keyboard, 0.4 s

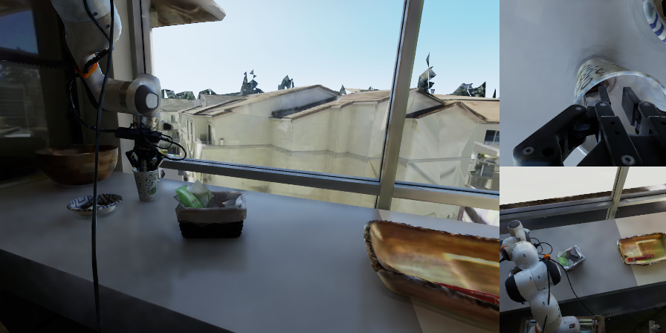R -374 242 859, -10 99 1, -99 -10 1, 20. Camera 333, 1 22 97, 100 -2 0

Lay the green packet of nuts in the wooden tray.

> a1
